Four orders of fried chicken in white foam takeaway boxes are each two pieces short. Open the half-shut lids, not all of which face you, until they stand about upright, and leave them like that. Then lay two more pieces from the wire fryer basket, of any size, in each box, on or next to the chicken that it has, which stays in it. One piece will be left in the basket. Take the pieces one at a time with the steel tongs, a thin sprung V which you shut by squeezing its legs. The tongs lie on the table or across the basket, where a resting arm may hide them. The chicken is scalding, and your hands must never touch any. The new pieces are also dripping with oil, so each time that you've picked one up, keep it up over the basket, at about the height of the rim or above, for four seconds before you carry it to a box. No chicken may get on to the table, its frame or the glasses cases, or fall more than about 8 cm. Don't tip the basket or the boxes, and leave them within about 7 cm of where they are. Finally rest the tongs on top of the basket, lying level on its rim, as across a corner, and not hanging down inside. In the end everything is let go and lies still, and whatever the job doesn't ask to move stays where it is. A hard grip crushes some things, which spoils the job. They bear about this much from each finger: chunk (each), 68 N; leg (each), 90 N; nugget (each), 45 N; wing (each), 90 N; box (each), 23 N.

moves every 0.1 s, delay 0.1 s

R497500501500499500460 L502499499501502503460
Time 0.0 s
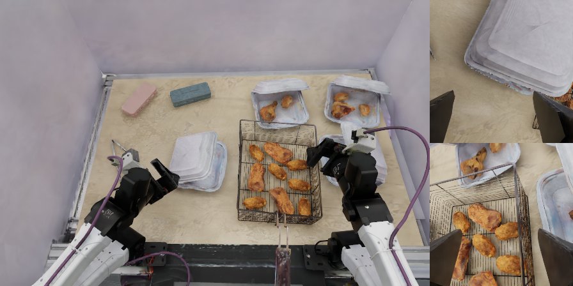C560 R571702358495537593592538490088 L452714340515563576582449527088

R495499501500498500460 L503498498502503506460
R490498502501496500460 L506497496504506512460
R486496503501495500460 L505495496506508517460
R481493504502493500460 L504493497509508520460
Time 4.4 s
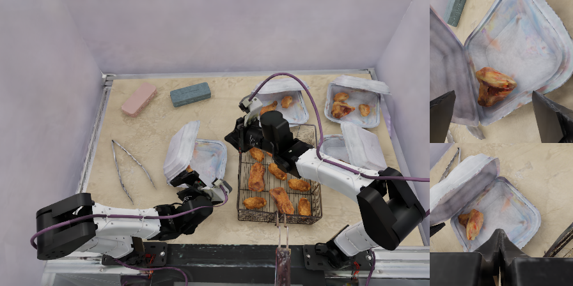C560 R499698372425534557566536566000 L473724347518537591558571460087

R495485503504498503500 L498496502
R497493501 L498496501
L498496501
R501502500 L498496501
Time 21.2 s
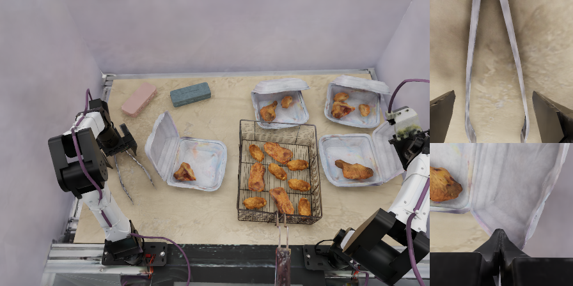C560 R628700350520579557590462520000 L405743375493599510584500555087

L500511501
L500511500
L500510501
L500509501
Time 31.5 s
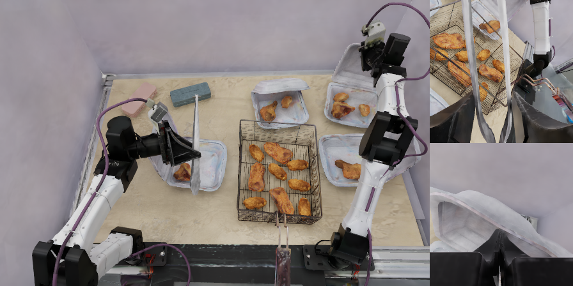C560 R625706458492539592594473519000 L482680349596510525526440424039

R495492502502499503500 L517501505510507493490
R496493502 L514501503509506494490
R498495501 L513503502508506495490
R498496501 L511505501506505496490
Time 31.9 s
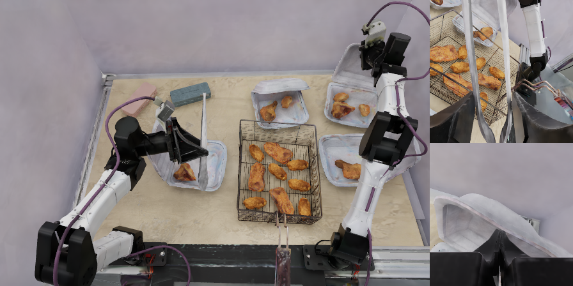C560 R624705458491538592595476520000 L488679351598502519517445418039

R499496501 L510507501505505496490
R500496501 L510508500505505496490
R500496501 L509508500504504497490
R500496501 L506508499503503498490
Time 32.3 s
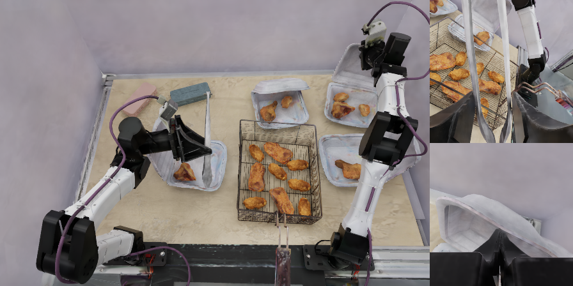C560 R624705458490538592595477520000 L490679352599499516513447416039

R500497501 L504507499503502499490
R500497501 L502508499
R500497501 L502509499
R500497501 L502509499
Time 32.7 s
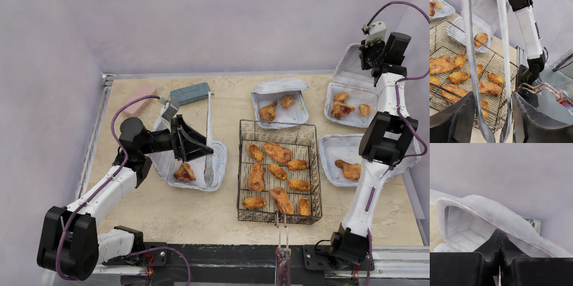C560 R624704458490538592595476520000 L491678352599498515511449415039

R500497501 L502509499
R500498501 L502509499
L501506499
L501503500
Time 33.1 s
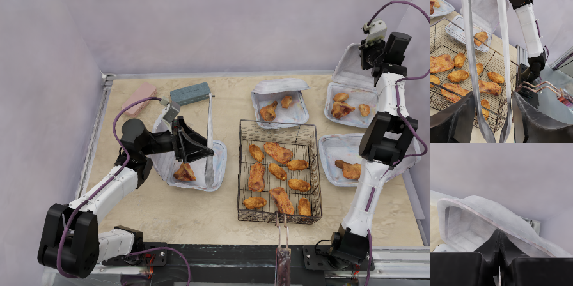C560 R624704459490537592595476520000 L491681352599498514511449415039

hold
hold
hold
hold
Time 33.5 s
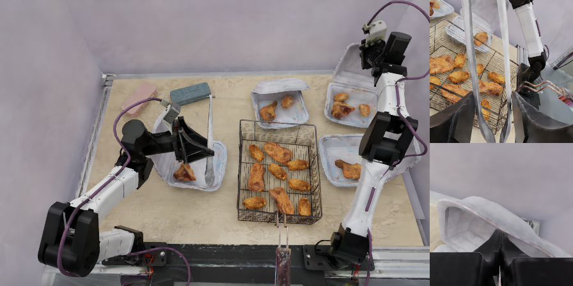C560 R624704459490537592595476520000 L491680352599497513510450414039

R496500490
R493500480
R488500466
R484486458
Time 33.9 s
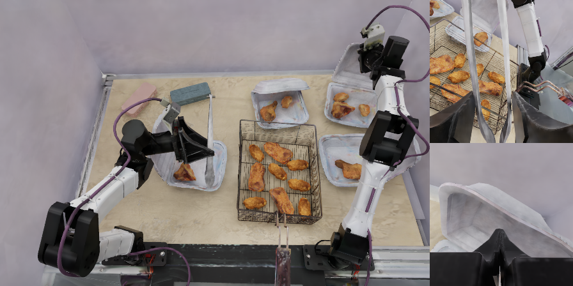C560 R623709455490540591595478521000 L491680352599497513510450414039

R486469465506499498500
R483465468508498498500
R479473469507497499500
R471490463503496502500
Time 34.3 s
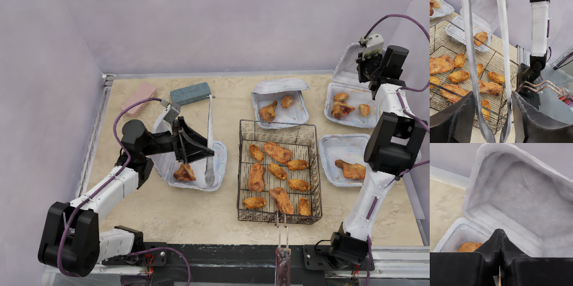C560 R619706444490540591595477520000 L491680352599497513510450414039

R477495471501496502500
R471495472502495503500
R467494472502495503500
R461499464501494504500
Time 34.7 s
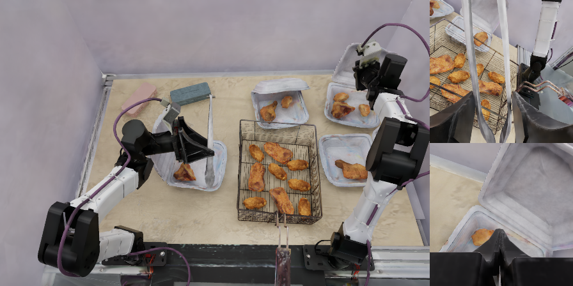C560 R613706435488539591595478523000 L491680352599497513510450414039

R467494472501495504500
R467493473502495504500
R467496472502495504500
R462504464500495505500
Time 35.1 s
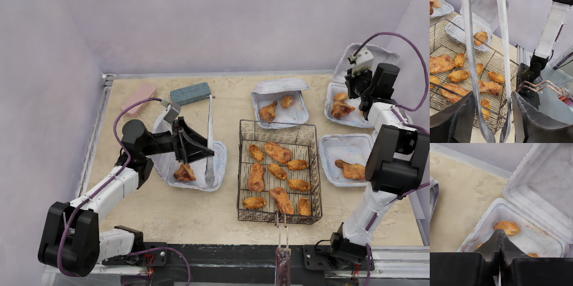C560 R604706428483539591594480526000 L491681352599497513510450414039

R468502471500495505500
R467499473501495505500
R467499472501495505500
R462506465500495505500
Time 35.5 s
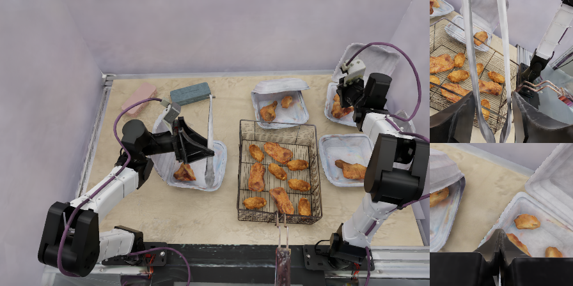C560 R595708420478538590594483530000 L491681352599497513510450414039

R467504471500495504500
R467503473500495505500
R467504473500495505500
R462508467499495506500
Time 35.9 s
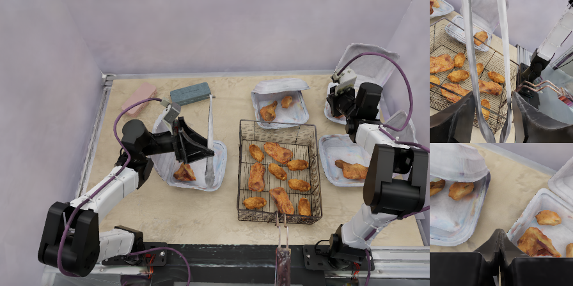C560 R586709413473537589593485534000 L491681352599497513510450414039

R455510469499494506500
R453509475499494506500
R460509494499496505500
R468511509499499504500
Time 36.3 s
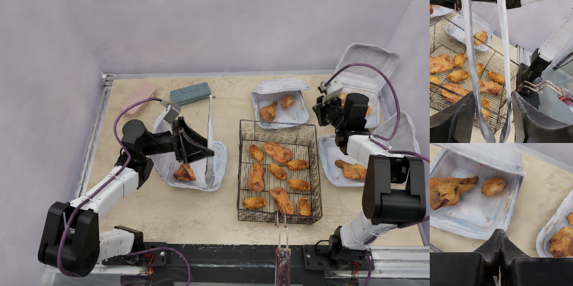C560 R572711405464536586590490542000 L491681352599497513510450414039

R477512525
R482514537498503502500
R488510535499503501500
R492496534499503501500
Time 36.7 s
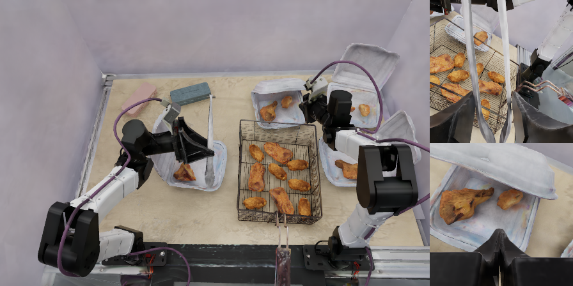C560 R563714412461536585589492545000 L491681352599497513510450414039

R495487532498503501500
R496477539495503502500
R496478540491503503500
R496490537487503503500
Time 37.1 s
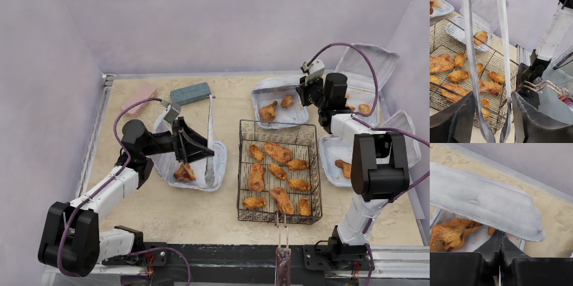C560 R562705426462531587590490543000 L491681352599497513510450414039

R497503534485502503500
R497515524484502502500
R497522524483502502500
R497522524484502502500
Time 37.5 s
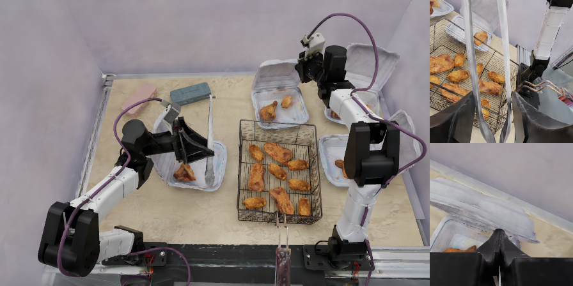C560 R561697441462533586590494542000 L491681352599497513510450414039

R497518525486502502500
R497520520487502502500
R497523514487502502500
R497524510488502501500
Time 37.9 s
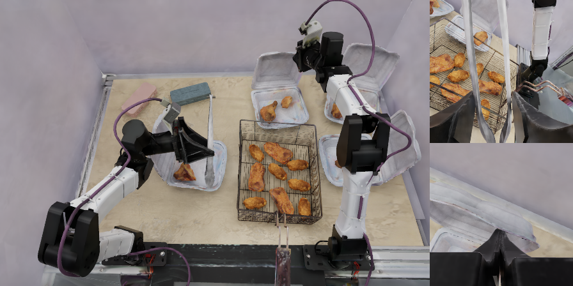C560 R561696452462537585591498542000 L491681352599497513510450414039

R497523508489502501500
R497522505490501501500
R497520501491501501500
R498519501492501501500
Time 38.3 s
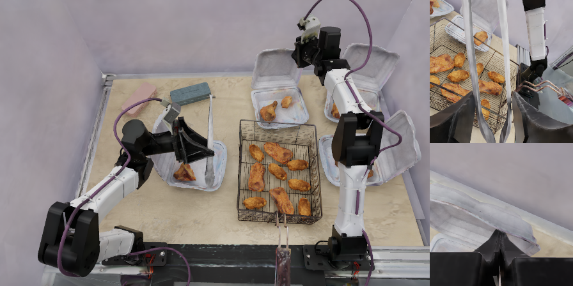C560 R561698456462539584591500541000 L491681352599497513510450414039

R498518501492501501500
R498517504493501500500
R498518504493502500500
R498519501492502500500
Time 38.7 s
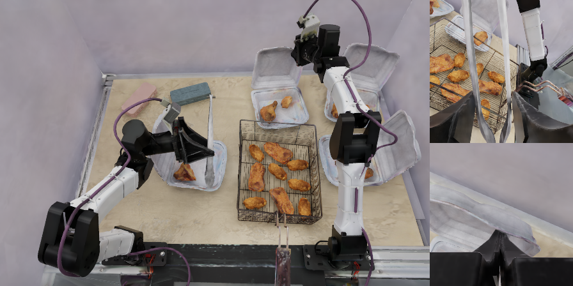C560 R561698458462540583591501541000 L491681352599497513510450414039

R498519498492501500500
R498517496493501500500
R498516495494501500500
R498515495494501500500
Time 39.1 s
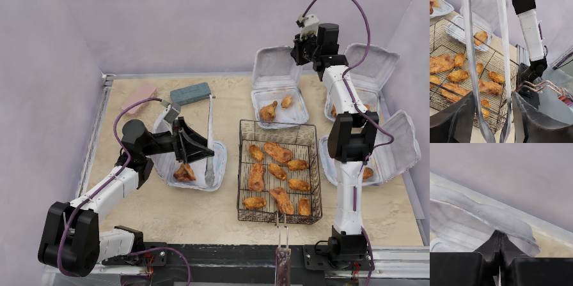C560 R560699459462541583591501541000 L491681352599497513510450414039

R498515496494501500500
R498515496495501501500
R498512497496501501500
R499507498
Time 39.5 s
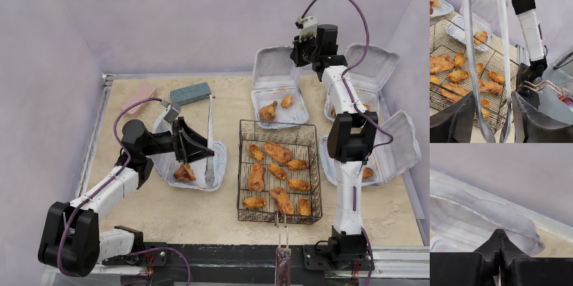C560 R560701458463544582592503540000 L491681352599497513510450414039

R500506499
R501506499
R501505499
R500505499
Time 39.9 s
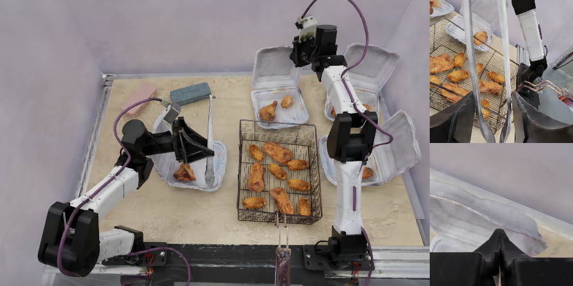C560 R560702458463544582592504539000 L491681352599497513510450414039

R500504499
R500502500
hold
R500498501
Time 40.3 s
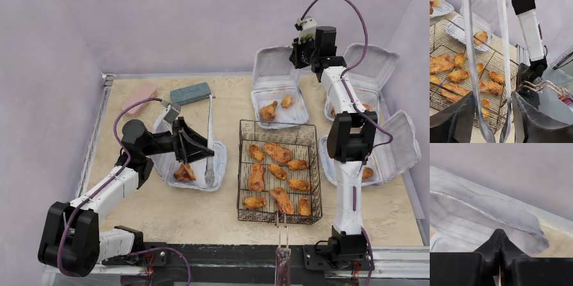C560 R560704457463546581592504539000 L491681352599497513510450414039

R501498501
R500498501
R500498501
R500498501
R500498501
R500498501
R501498501
R500498501
R500498501
R501497490
R502496479
R501493466500498500500
R499470461504496501500
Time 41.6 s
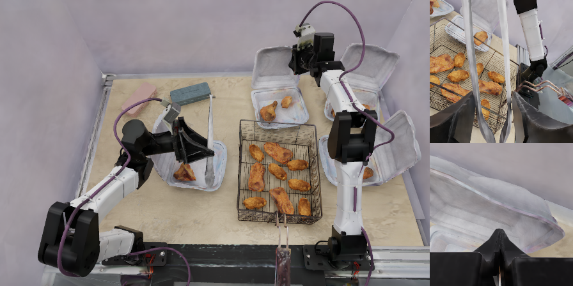C560 R560713453463551578592507539000 L491681352599497513510450414039

R492444463510493504500
R485436463511489506500
R483444466510487506500
R479456463506485507540
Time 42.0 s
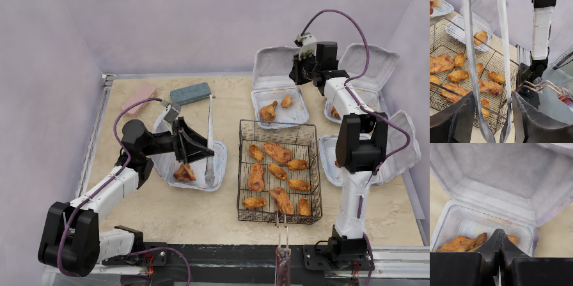C560 R558708441459551575590509543000 L491681352599497513510450414039

R477467459502484507540
R474471455500483508540
R479471463501486506540
R478469460501485506540
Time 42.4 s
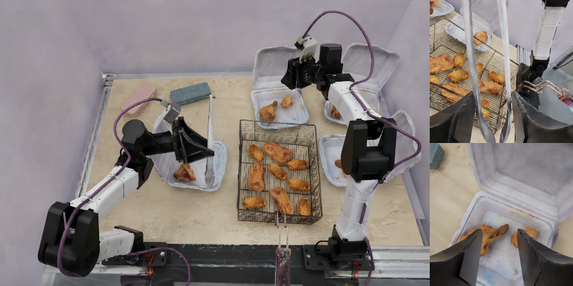C560 R552702430446547569583516554055 L491681352599497513510450414039

R475470457500484507533
R471473450498482507511
R474476456499484506506
R473475455499484506500
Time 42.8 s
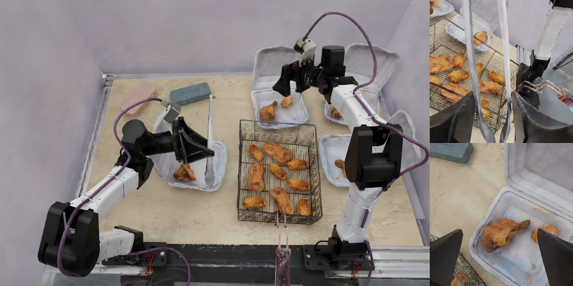C560 R546698421435545562575522563088 L491681352599497513510450414039

R473476453499483506500
R471477448497481507500
R475478455498484506500
R475478454498483507500
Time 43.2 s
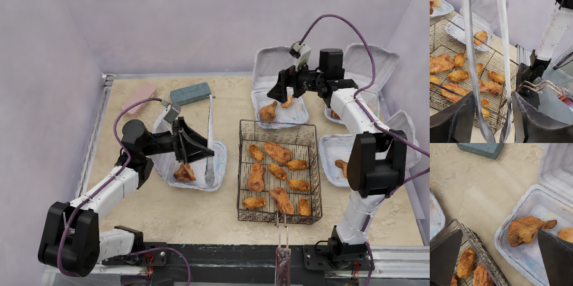C560 R540695413427542554567527570088 L491681352599497513510450414039

R474479452498483507500
R472479447497482507500
R476480454497484506500
R476478453498484507500
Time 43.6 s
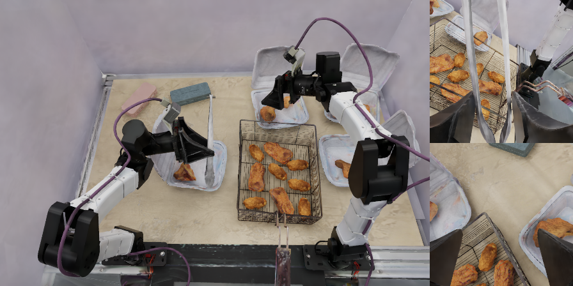C560 R533691403419539543556532576088 L491681352599497513510450414039

R476478451497483507500
R474480446496482508500
R477480453497484507500
R477480452497484507500
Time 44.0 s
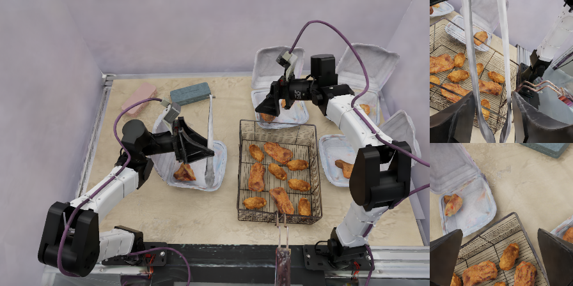C560 R525687392411535529542537583088 L491681352599497513510450414039

R477480451496483507500
R475480446495482508500
R479481452495484507500
R479481451495484508500
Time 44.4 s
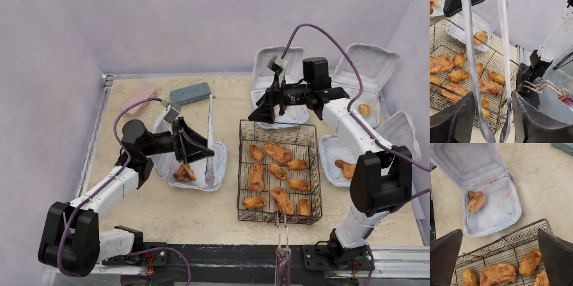C560 R518684382406531517529541587088 L491681352599497513510450414039

R478480451494484508500
R475480447493483508500
R481480458496486507500
R481479460497487507500
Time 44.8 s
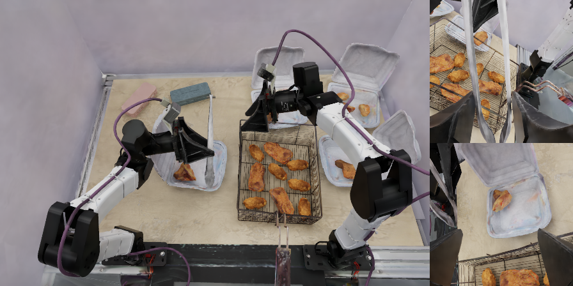C560 R510682372404526503515547587088 L491681352599497513510450414039

R484479464497488507500
R482481464497488507500
R486482468498489506500
R488483472498491506500
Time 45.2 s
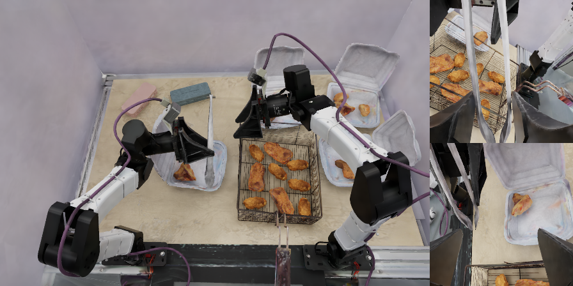C560 R504680365403522494506550587088 L491681352599497513510450414039

R491483476499492505500
R492484477499492505500
R492484478499492505500
R494485480499493504500
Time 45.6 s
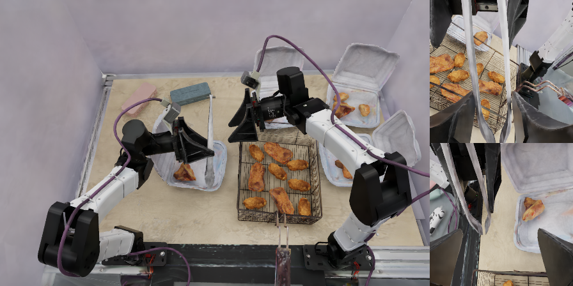C560 R501678362402519489500551586088 L491681352599497513510450414039

R498488483499495503500
R498489483499495503500
R497490483499495503500
R496489482499494503500
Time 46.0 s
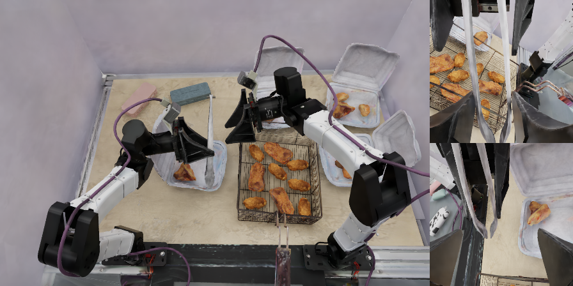C560 R499677361402518487498551586088 L491681352599497513510450414039

R497489482499494503500
R499490485499495502500
R502491487500496502500
R503492488500497502500
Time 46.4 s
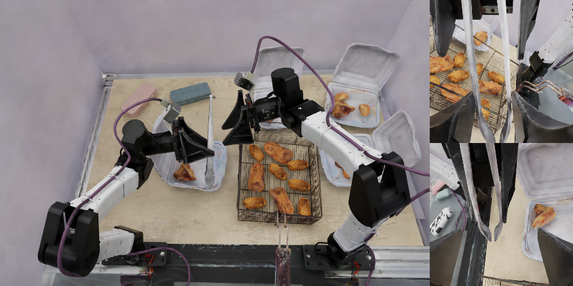C560 R497676359403516485495552586088 L491681352599497513510450414039

R503492488500497502500
R503493488500497502500
R502492489500497501500
R502493492
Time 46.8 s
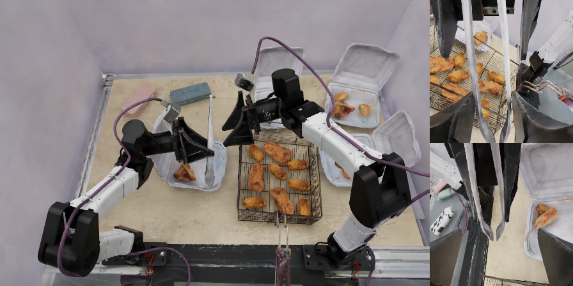C560 R498676358403515484494552585088 L491681352599497513510450414039

R501496495
hold
hold
hold
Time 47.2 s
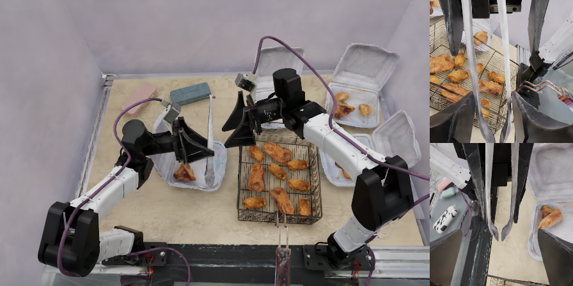C560 R498674356403515482492552585088 L491681352599497513510450414039

hold
hold
R499499502
R499499502
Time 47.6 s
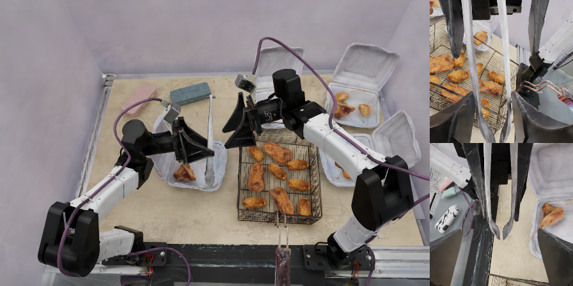C560 R498674356403515482492553585088 L491681352599497513510450414039

R499499503
R499499503
R499499502
R499499502
